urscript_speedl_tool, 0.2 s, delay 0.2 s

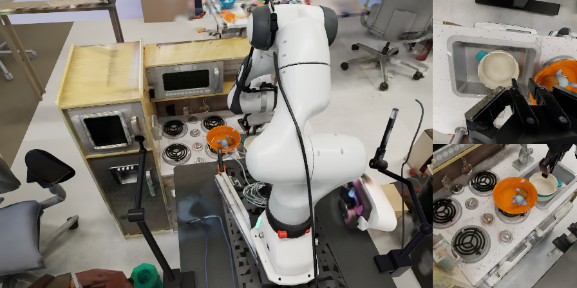R 155 990 975, -3 100 3, -96 -2 -27, 27. Camera 1169, 0 74 67, 100 0 0

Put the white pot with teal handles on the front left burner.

speedl(in_tool([-0.008, -0.108, 0.017, -0.02, -0.07, 0.10]), a=5)
rq_move(164)
